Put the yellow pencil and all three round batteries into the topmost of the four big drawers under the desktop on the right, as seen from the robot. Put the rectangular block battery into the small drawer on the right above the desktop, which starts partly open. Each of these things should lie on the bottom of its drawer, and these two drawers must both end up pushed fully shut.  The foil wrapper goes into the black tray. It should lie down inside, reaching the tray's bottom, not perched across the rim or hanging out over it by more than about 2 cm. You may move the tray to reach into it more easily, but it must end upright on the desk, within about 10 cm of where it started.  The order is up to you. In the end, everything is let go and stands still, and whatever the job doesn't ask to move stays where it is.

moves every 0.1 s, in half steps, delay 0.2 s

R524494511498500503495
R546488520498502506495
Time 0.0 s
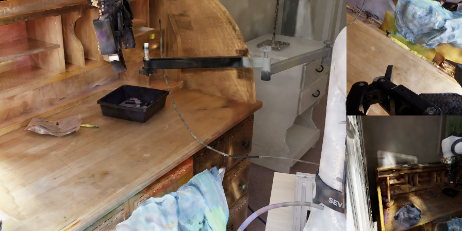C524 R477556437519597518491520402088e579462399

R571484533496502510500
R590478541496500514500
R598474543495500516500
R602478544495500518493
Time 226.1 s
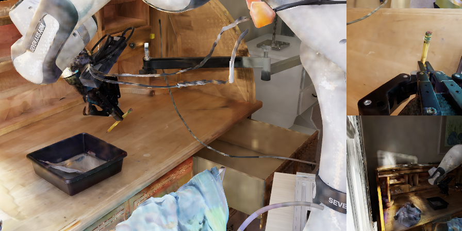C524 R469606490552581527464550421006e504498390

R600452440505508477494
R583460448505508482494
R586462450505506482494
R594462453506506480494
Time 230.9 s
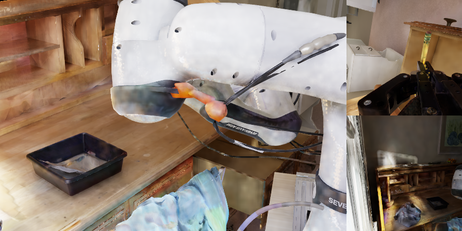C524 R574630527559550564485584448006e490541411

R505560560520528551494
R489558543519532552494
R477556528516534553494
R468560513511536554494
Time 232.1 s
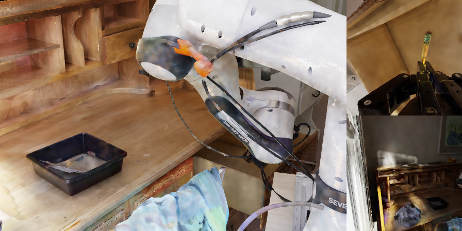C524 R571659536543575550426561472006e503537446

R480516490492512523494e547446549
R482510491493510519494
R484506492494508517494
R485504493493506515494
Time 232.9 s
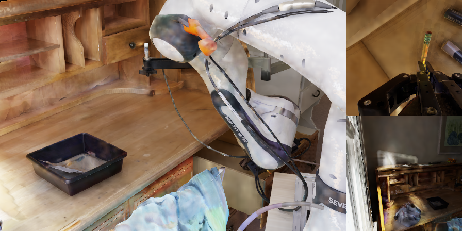C524 R569668533536583543417549475006e510533455

R490488501495502508494
R491486499496502507494
R489486498497502505494
R492486497497500505494
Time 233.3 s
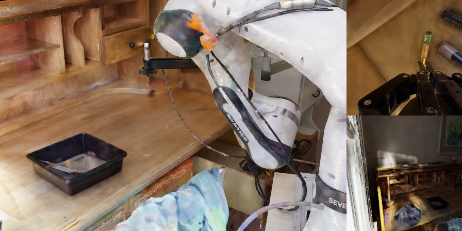C524 R569668533535584542415547476006e512532457

R492486497
R498488496
R502492494
R503496492
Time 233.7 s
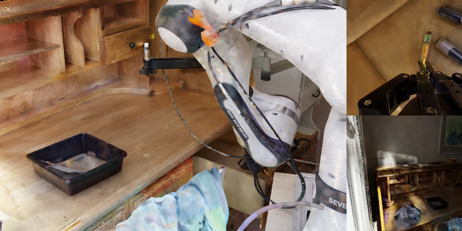C524 R567667533532585542414545475006e513530458

R503500492
R502502494
R501504498
hold
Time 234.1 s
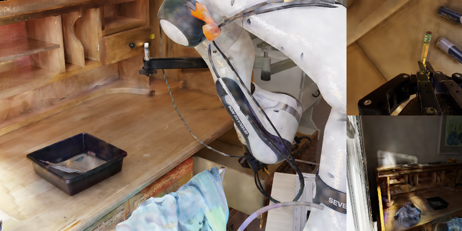C524 R567667532532585541414544475006e514528458

hold
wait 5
R501500503
R502500504
R504500505
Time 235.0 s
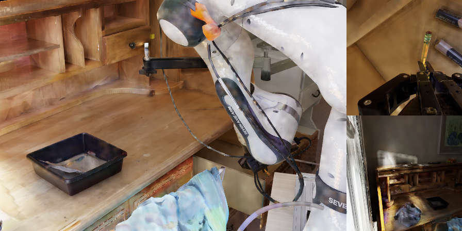C524 R567667532532586541414544475006e514528458

R504500505
R504500505
R502500504
hold
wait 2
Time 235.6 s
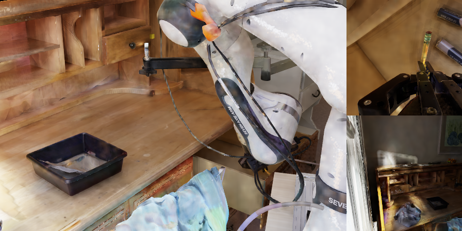C524 R568667532533585541414545475006e514528458

hold
hold
hold
R500500500502502501516
R500500500500502500516
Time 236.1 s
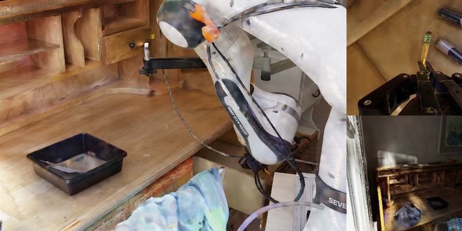C524 R568667532533585541415545474006e514528458

R500500500500502500516
R500500500500502500506
hold
hold
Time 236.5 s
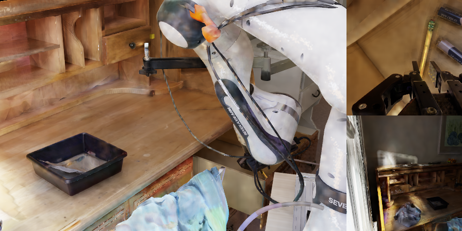C524 R568667533533585541414545475022e514528458

hold
hold
hold
hold
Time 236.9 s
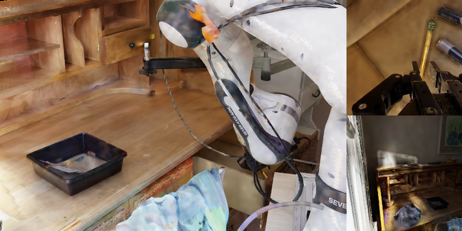C524 R568667533533585541414545476022e513528458

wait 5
R504488505508500498500
R507476512516502494500
R517452518527502484500
R523434519533500474500
R530422517531494463500
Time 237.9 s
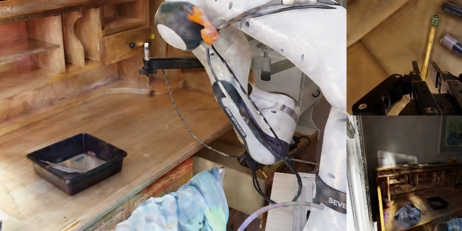C524 R569664535536582545415549480022e509531453

R535414513525488454500
R541414507514484448500
R544416505506482447500
R545422500497482446494
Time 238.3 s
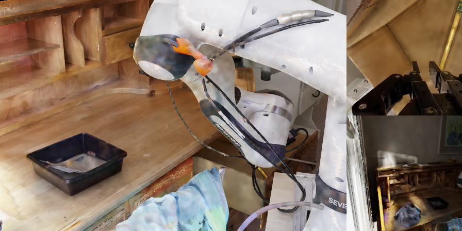C524 R572653537550567555427567485022e499539439

R545428496489480446494
R543436492482480446493
R541440488478478446500
R540444483473480445485
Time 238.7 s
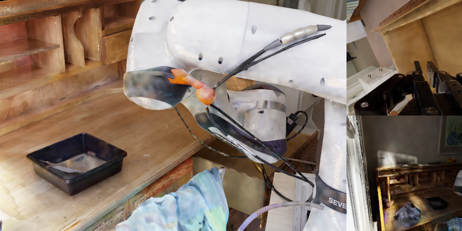C524 R577642537561553559448583479016e493545426

R541446481471480446486
R544450476469480447489
R546454472466480450500
R559462464461480454500
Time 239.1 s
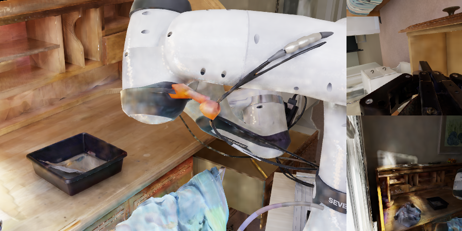C524 R582635535568544558472590466000e491548420

R566468456457482456500
R577480447452486464500
R580492442449488472500
R564500451457492482500
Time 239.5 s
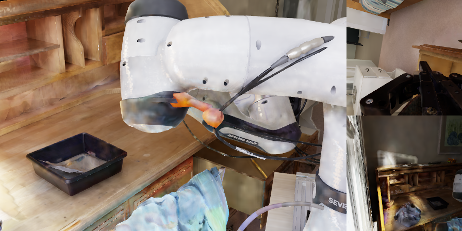C524 R591630529573538557495586449000e491549418

R566516449457496494500
R566528445454500502500
R563532445455502507500
R564538441454506516500
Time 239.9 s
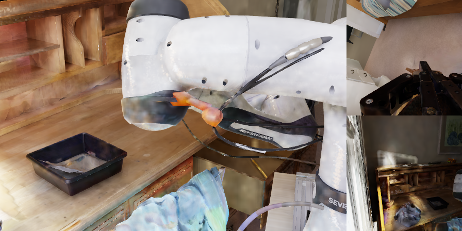C524 R601630523576540551505575434000e492548422

R561544437454510520500
R552542441457510523500
R550546440455512526500
R548550440455512530500
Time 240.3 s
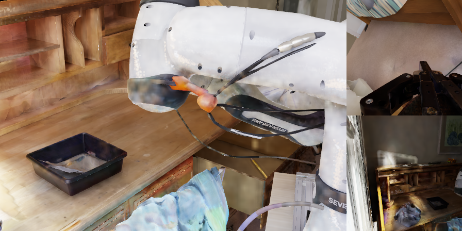C524 R612635515577550540500562422000e496543433

R536546452460510529500
R532552454459510538500
R530560453458508544500
R520564458461508554500
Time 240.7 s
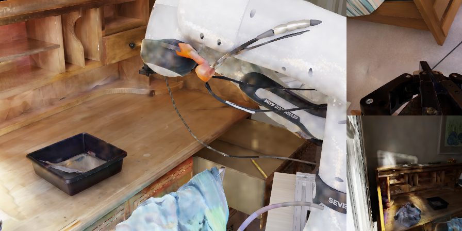C524 R621640507575562525491546412000e507532450

R510560469465508558500
R488548492476504563500
R473534513487502565500e765338553
R450516537499498565500
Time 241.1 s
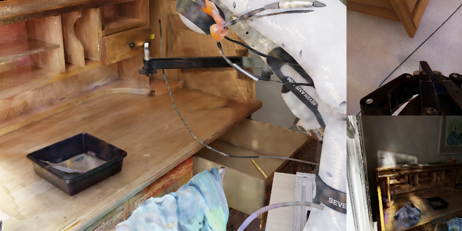C524 R626651499560579507478525406000e531517466

R437504547507496564500
R425494559515494562500
R419488560519494560500
R416488561521492556500
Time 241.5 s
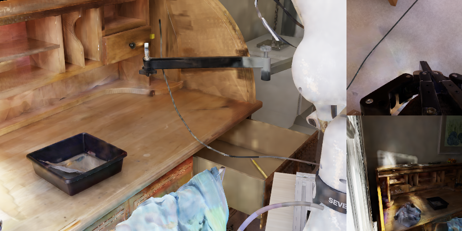C524 R620657503534594506469517407000e563503471

R415490560523492557500
R419490560523490553500
R422492559523490550500
R427492558519492541500
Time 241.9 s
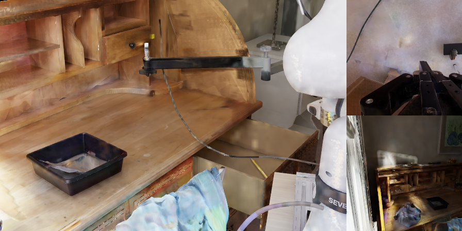C524 R607658510507599515464517408000e590498466

R427496558517492532500e613532460
R426500557514500530500e589540471
R421504557510506530500
R417506559506514532500
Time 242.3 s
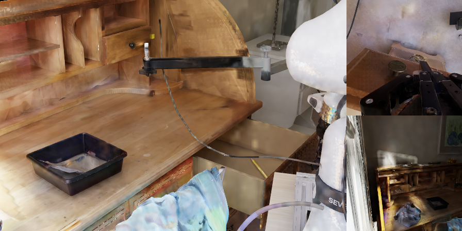C524 R598656518490597523461517409000e610500458

R418504562506518535500
R410500571509522539500
R401500577509524541500
R398500582509524541500
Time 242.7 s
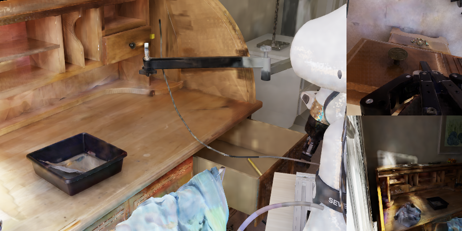C524 R589657524480595524450511414000e619506456

R397500584509526541500e540582509
R419498567510518533500e527566510
R421498568510520533500
R417494571512522534500
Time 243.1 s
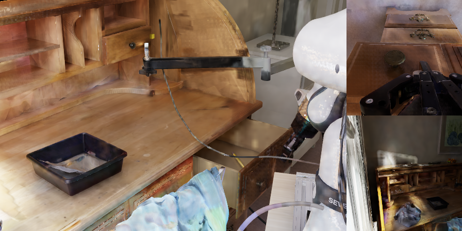C524 R577658532469591528438502422000e624513456

R430492562512518529500
R424490568512522534500
R421490573511524535500
R427488567512524534500
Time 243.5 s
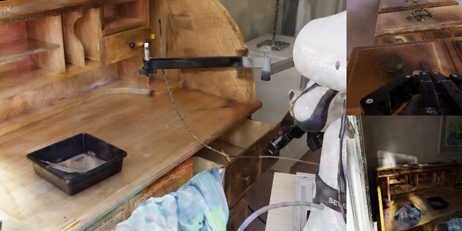C524 R569659539461587532431496428000e625521458

R429488566513522532500
R437486562512522529500
R444486559512520526500
R450486553509518523500
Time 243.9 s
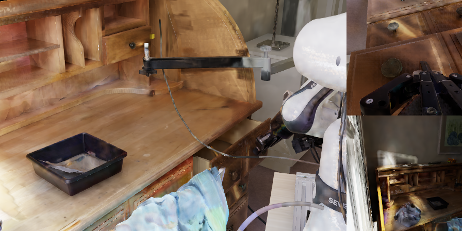C524 R560659545454581537425487435000e626528459

R456486550509516520500
R461486546511514516500
R466484542510512514500
R470484540510510514500
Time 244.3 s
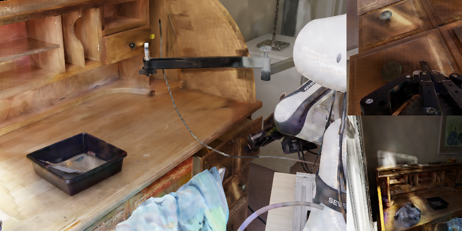C524 R555659548450577540422481440000e627534460

R474484538510510511500
R475484536508508510500
R475484536509506508500
R477484533508504505500
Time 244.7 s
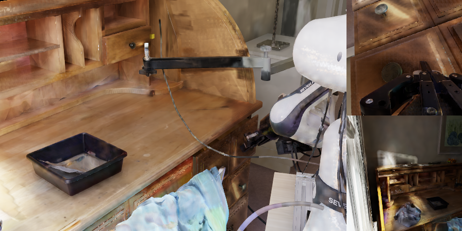C524 R553659550449575542421479442000e626536461

R481484530508504505500
R485484528508504505500
R488484526507504504500
R489484524507504504500
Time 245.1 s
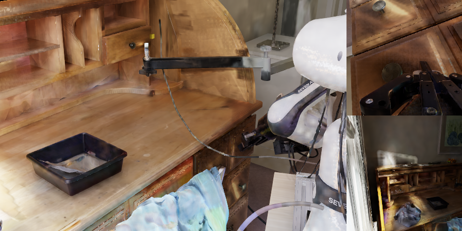C524 R551659551448574542421478442000e626537461

R489484524508504503500
R489484521508504503500
R489486517508504503500
R490488515505502503500
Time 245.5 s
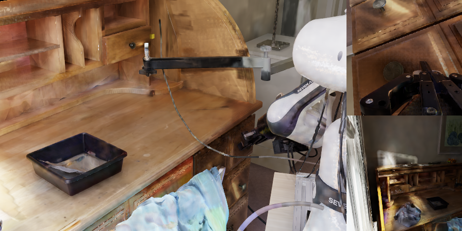C524 R551659552448574543421478443000e626538461

R494492510
R495494508
R495494508
R491494511
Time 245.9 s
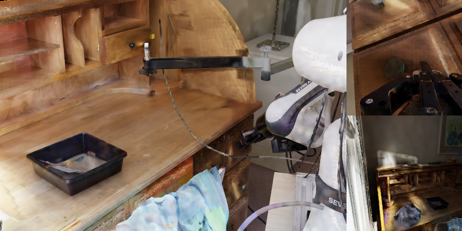C524 R550658553448573544421478443000e625537462

R486494515
R484494518
R480494520
R480494520
R480494520
R480494520
R480494520
R480494520
R480494520
R480494520
R480494520
R491478511
R502464501
R516458486501504498500
R531452470497506493500
R549452446491510485500
R567460421483512478500
R581470407481512471500
R589470400477514469500
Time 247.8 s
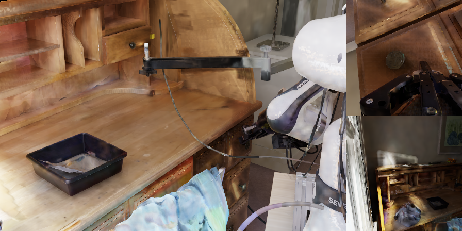C524 R553654552451574547418479447000e623530462

R594468396475516468500
R595466395475518468500
R579470410481514474500
R577468409481514474500
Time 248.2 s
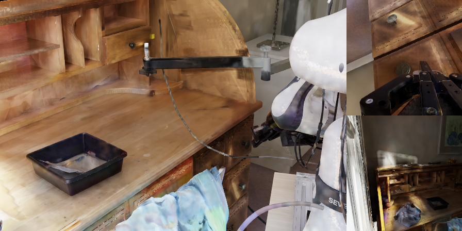C524 R564651541466584542411486456000e613512464

R579472406479516473500
R586474398478518472500
R572474413482516477500
R567468410482518477500
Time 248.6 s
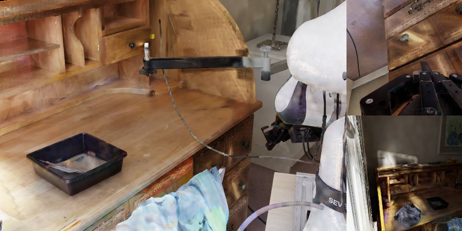C524 R572650533477589538408492463000e604502463

R568468404480520475500
R573470397479522473500
R566466388478528472500
R562462381479532470500
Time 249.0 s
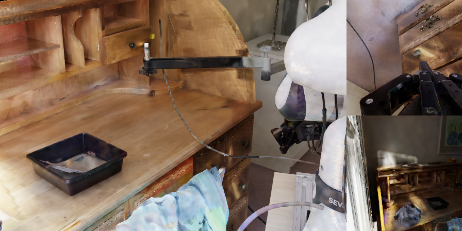C524 R580648524490594533404500471000e592493462

R544466398482526477500
R527464401482528479514
R517466402484532480505
R502468404487536480508
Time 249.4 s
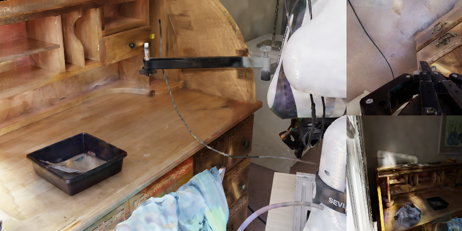C524 R586645514506596528402511484002e575487460

R478470408490538482500
R451470417492538486511
R437470424495540490506
R429466436499538494522
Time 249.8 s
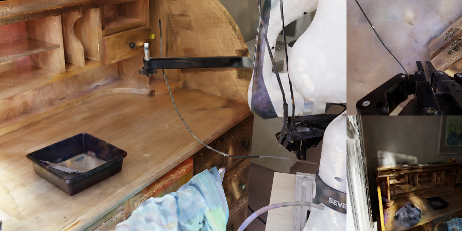C524 R581641504522595523403522503014e552484453

R428462445502536497517
R458472454500526500515
R461470461502526504505
R462466466503528507500
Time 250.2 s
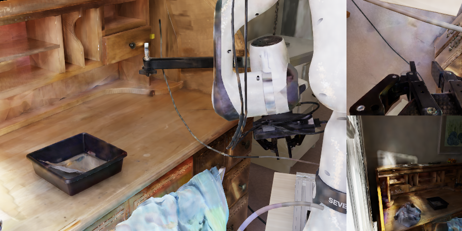C524 R569637501528593523405525516034e535483442

R479472470500524507500
R462468474502522508500
R453464477504522512500
R459466479505520510500
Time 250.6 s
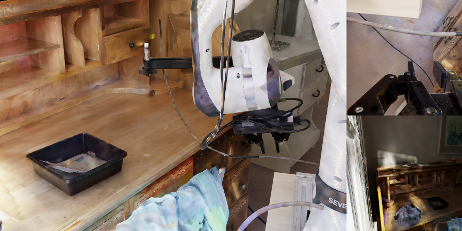C524 R560632500529592525406522527034e526481430

R450464478504520512500e480486412
R448464477506520513500e484488409
R448460481506520513500
R446464477507520512500
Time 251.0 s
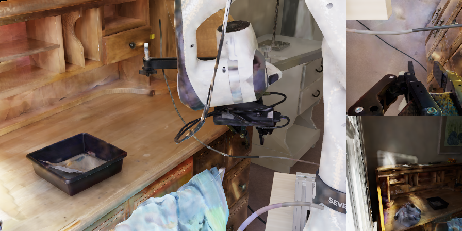C524 R549626500525592530407514535034e522480417

R447470471506520509500
R448472469506520506500
R474482474503516502500
R475484472503516502500
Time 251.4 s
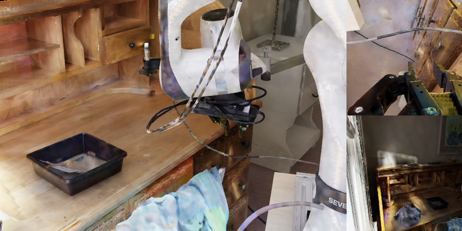C524 R534619498520592534409504542034e520479402

R473486468503516502500
R463484465502516504500
R476488471501514503500
R471488467500514500500
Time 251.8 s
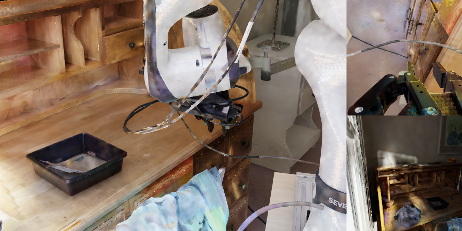C524 R524616494518591536411499546034e518482389

R469490466500514500500
R459488464501516503500
R473490471500512500500
R472490470500512500500
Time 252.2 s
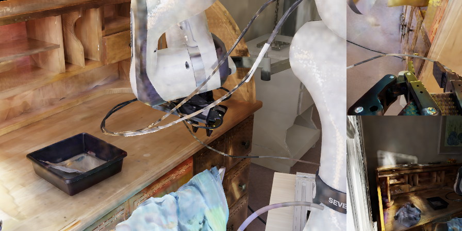C524 R514614488516591538413495549034e519485376

R471492467500514500500
R461492464500514500500
R476494471498512499500
R474494469499512497500
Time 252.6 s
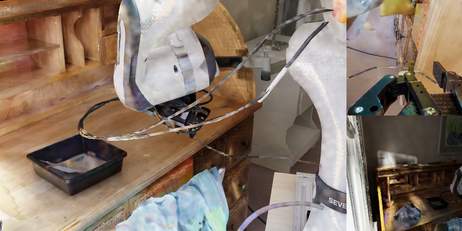C524 R503612482514591539415491552034e521489366

R473494468498514496500
R464492463498514496500
R477492473498512496500
R477492473499512497500
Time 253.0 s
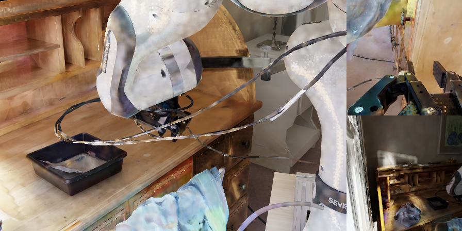C524 R493611475513591540417488554034e523493357

R475494472499512494500
R467494467498514496500
R477496476499512494500
R475496477499512494500
